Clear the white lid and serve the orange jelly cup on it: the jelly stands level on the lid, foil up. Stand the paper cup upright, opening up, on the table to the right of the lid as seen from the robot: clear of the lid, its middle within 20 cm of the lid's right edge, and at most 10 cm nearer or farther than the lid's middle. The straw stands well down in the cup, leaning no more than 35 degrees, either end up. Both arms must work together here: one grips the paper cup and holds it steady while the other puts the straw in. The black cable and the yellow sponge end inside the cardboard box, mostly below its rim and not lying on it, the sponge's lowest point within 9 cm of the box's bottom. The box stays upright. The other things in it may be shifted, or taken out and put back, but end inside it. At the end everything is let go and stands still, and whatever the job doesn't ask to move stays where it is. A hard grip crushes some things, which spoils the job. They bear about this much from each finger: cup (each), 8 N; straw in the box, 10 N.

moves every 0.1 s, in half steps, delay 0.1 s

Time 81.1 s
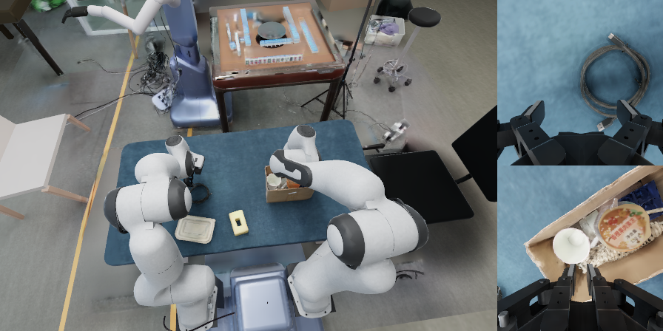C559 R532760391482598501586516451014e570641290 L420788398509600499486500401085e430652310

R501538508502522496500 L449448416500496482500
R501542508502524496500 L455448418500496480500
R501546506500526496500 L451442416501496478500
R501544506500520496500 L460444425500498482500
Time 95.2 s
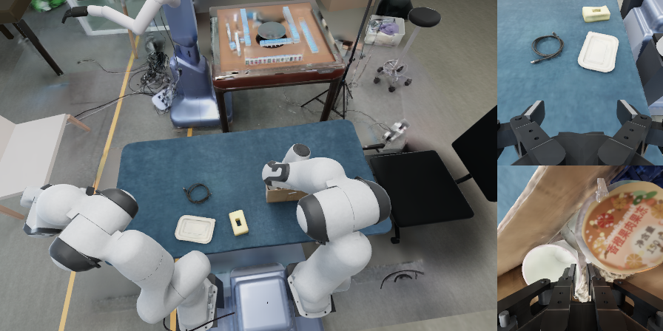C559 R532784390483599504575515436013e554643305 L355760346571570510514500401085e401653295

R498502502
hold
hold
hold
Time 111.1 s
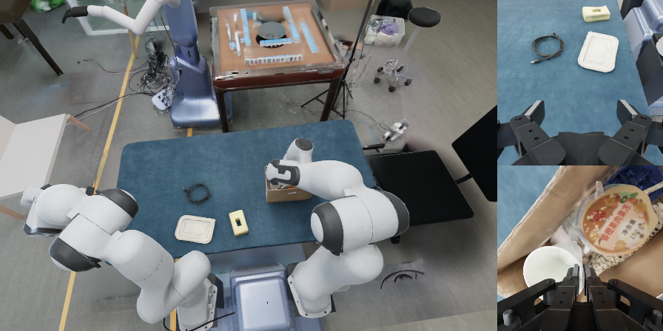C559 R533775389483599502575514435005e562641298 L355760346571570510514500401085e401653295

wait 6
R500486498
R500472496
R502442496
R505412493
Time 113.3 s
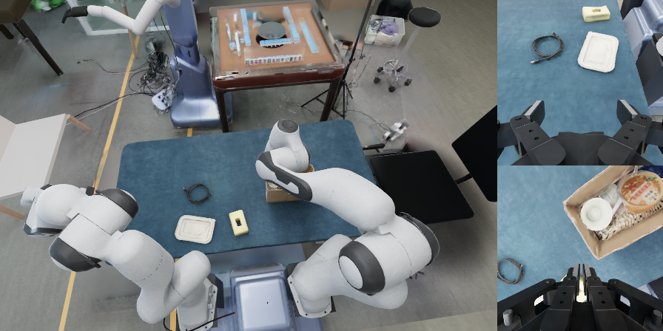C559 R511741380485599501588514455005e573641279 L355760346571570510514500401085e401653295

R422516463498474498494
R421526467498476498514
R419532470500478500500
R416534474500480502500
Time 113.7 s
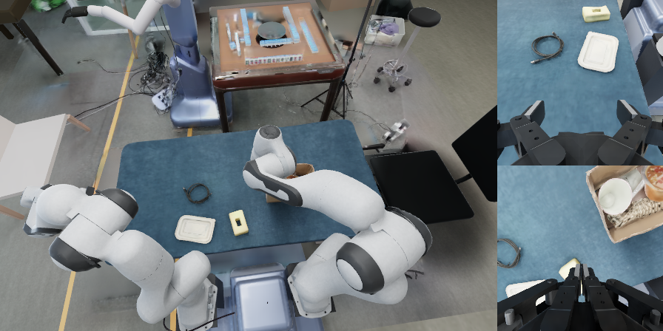C559 R500744374488599499593511466013e571641281 L355760346571570510514500401085e401653295

R414540474498480502492
R412544474498482504486
R414544474498484504487
R414544476498484504500
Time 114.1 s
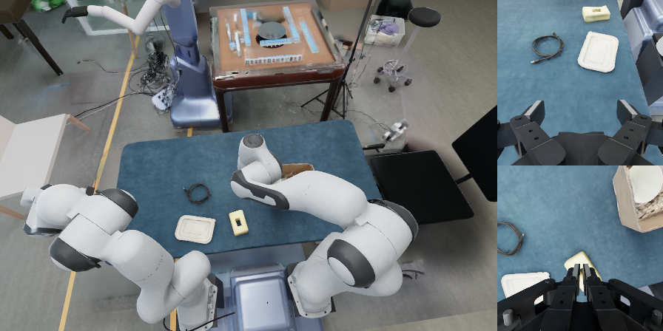C559 R488750369489599499596510475005e565640286 L355760346571570510514500401085e401653295

R414544476498484504500
R414544476498484504500
R422554479498486504494
R429564484498488504514
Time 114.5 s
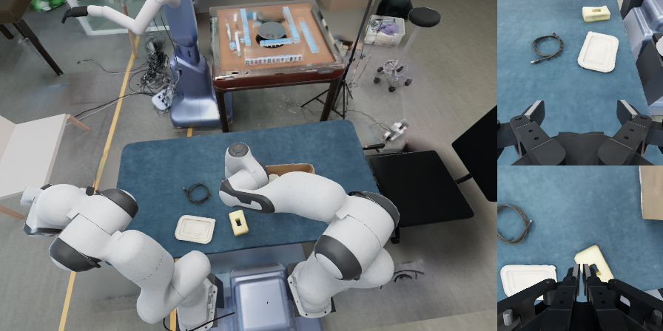C559 R476757364490599498598510483005e557641290 L355760346571570510514500401085e401653295

R445560490498490504500
R464560498496494504500
R478554501496498504492
R487546505497498506486
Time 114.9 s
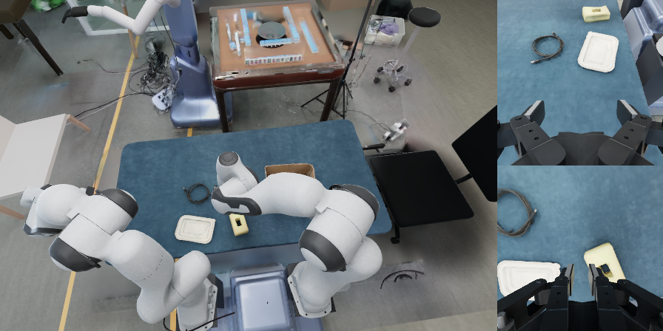C559 R470766362491600498599509487018e549642295 L355760346571570510514500401085e401653295

R489538505497500506487
R492524503
R492520501
R492516501
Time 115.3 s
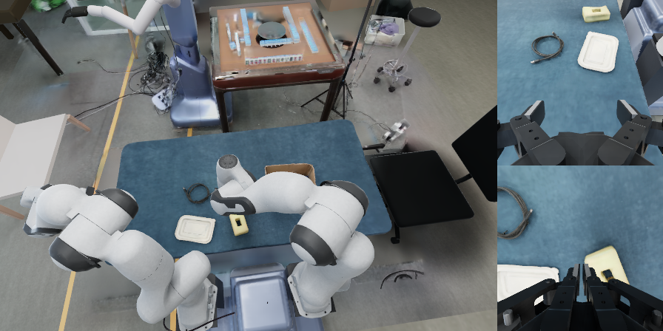C559 R470772363491600497599509487005e545643297 L355760346571570509514500401085e401653295

R494516501
R494518499
R496520500
R496522500
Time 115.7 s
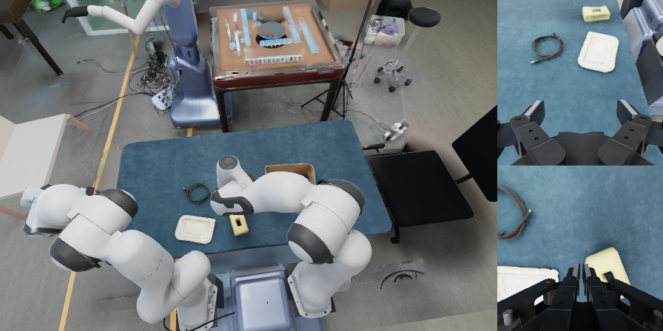C559 R469774363490600497599509487005e543643299 L355760346571570510514500401085e401653295

R496516500
R498510500
R498504498
R496500498
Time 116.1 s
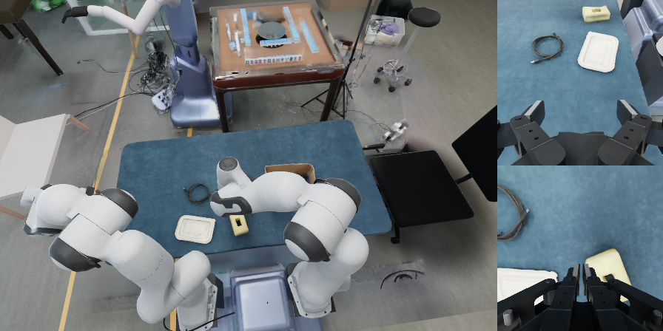C559 R469776363491600497599509487005e542644299 L355760346571570510514500401085e401653295

R496500500
hold
hold
hold
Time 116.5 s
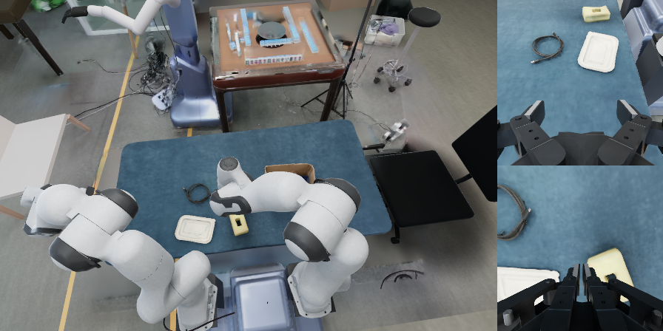C559 R468776363489599496599511487005e542644299 L355760346571570510514500401085e401653295

hold
hold
hold
hold
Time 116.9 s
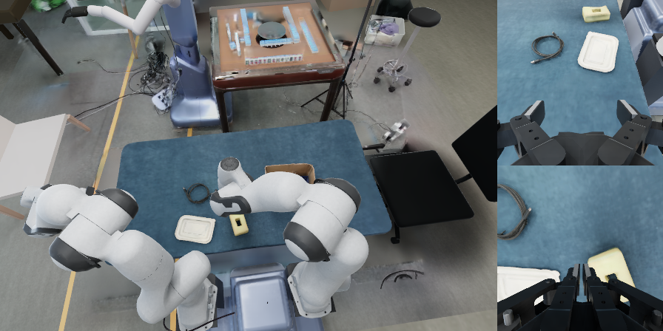C559 R469776363488599496599511487005e542644299 L355760346571570510514500401085e401653295

hold
R511486505500500500514
R519476508500500500514
R541448515500500500513
R560422521
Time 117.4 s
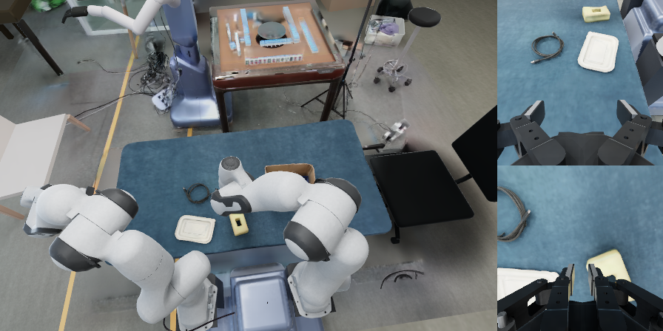C559 R470775365488599497598512487019e544643299 L355760346571570510514500401085e401653295

R590398527500502498500
R613382533500504498500
R621400532498510498500
R620422526498514498500
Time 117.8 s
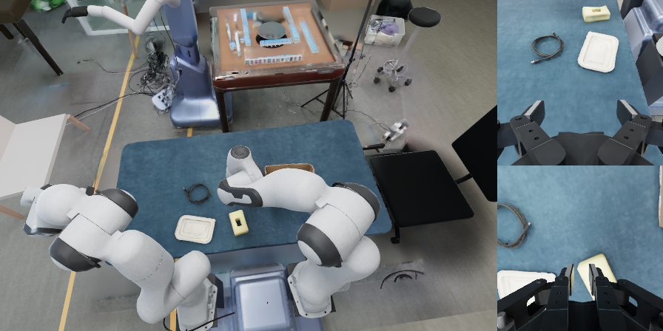C559 R481762371486599496598514483019e553641294 L355760346571570510514500401085e401653295

R614448523498516498500
R585470512498512496500
R583484512496514496500
R587488516495518495500
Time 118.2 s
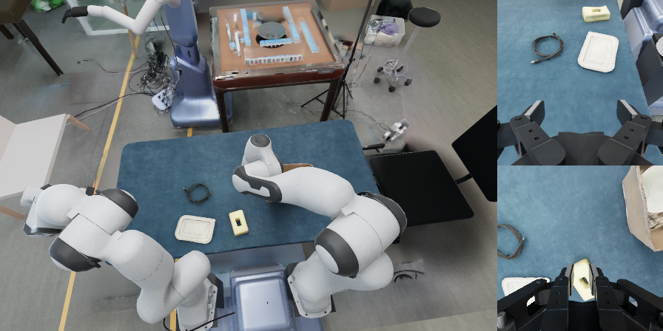C559 R494756376483598497595516474019e562640289 L355760346571570510514500401085e401653295

R598490521494524497500
R585488516494520497500
R587486516494522497500
R587484514494522497500
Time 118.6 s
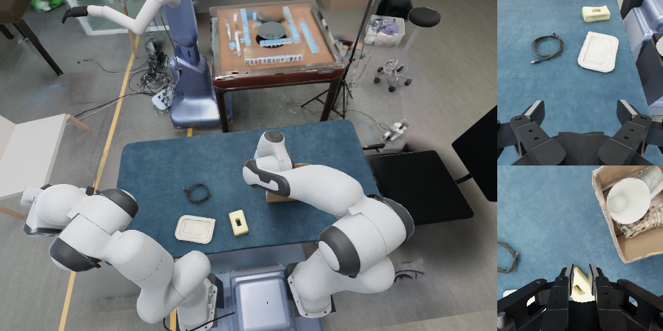C559 R505756381481598497591516463019e564640288 L355760346571570509514500401085e401653295

R595484517494526499500
R579486511494522499500
R581486511494524499500
R581488511492524499500
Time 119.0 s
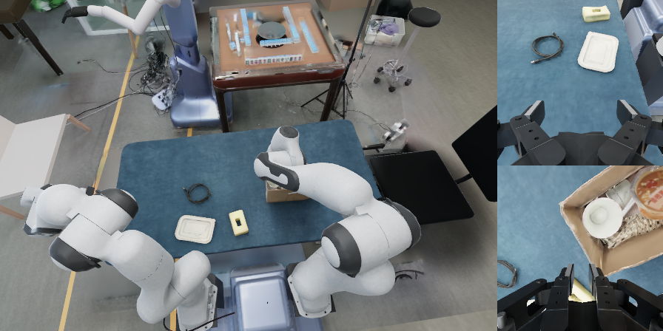C559 R517755386480598498586517452019e566640287 L355760346571570509514500401085e401653295

R589488516492528501500
R573488511492524501500
R565508510492520501500
R555530508492516501500
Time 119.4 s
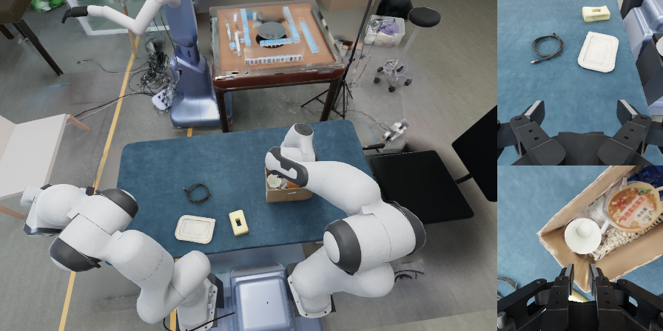C559 R528756389478598499580517442019e568640288 L355760346571570509514500401085e401653295

R543538507492512499500
R532562506494508499500
R521576507496504498500
R511570505
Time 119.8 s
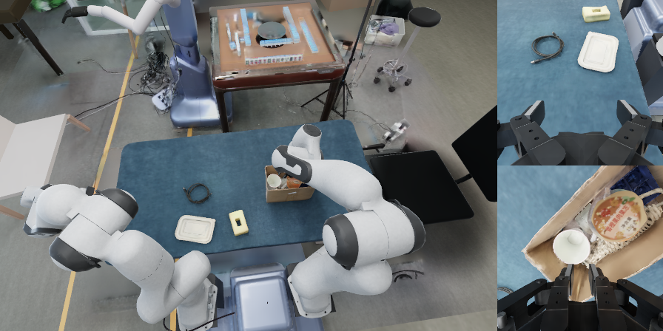C559 R534761390477597498577517438019e566641291 L355760346571570509514500401085e401653295

R504566500
R498556500
R492546499
R490536499
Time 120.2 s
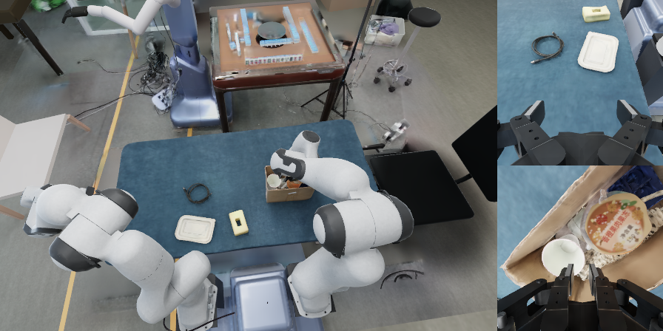C559 R535771390478597498577516438019e563641296 L355760346571570509514500401085e401653295

R490530499
R492526499
R492524499
R492524499
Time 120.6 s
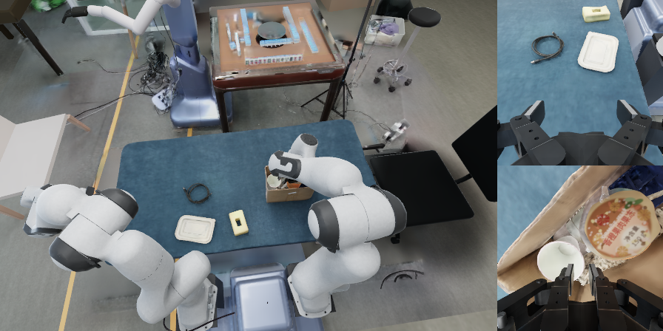C559 R534774390478597497577516438019e560642299 L355760346571570509514500401085e401653295

R492524499
R492524499
R492520499
R494514499
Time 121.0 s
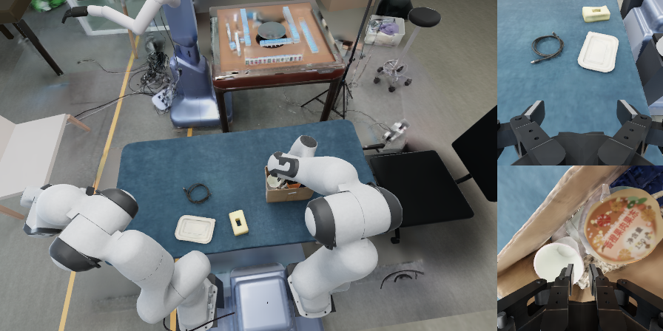C559 R534777390478597497576516438019e559642301 L355760346571570509514500401085e401653295

R494508499
R494504499
R492502499
R494502499
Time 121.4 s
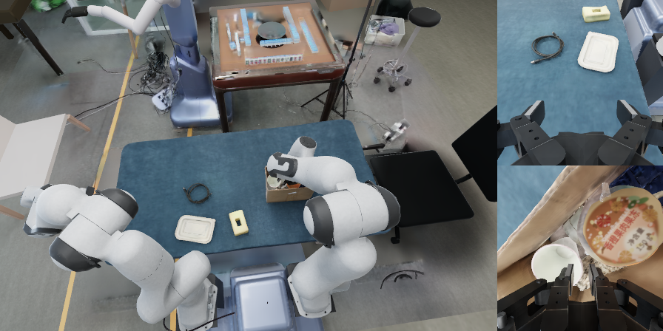C559 R533778390478598497577515438019e558642302 L355760346571570509514500401085e401653295

R496502502
hold
R504502502
hold
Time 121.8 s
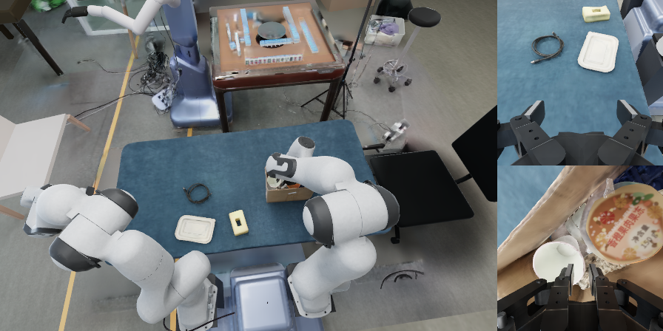C559 R533778389478598497577515438019e558642302 L355760346571570509514500401085e401653295

hold
hold
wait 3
R494504501502502504500
R490512501505502507500
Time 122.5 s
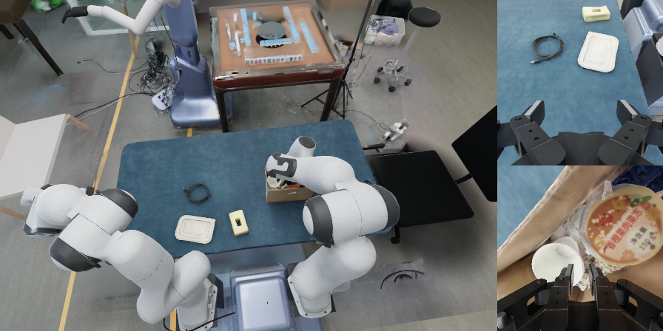C559 R533778390478597497576516437019e558642302 L355760346571570509514500401085e401653295

R492520501504500504500
R495528495
R497530492
R497528494
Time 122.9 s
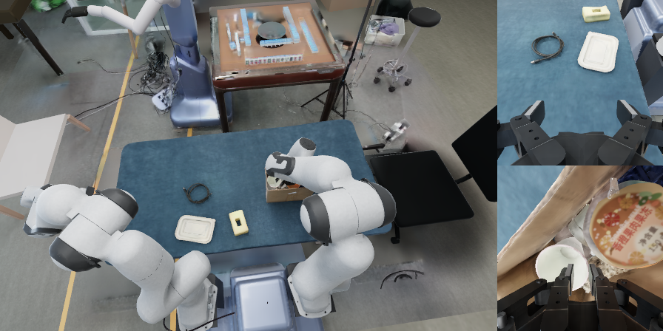C559 R531781391476597499575518436019e556643304 L355760346571570509514500401085e401653295

R497522494
R497520494502496500495
R495518495502496502495
R495514495
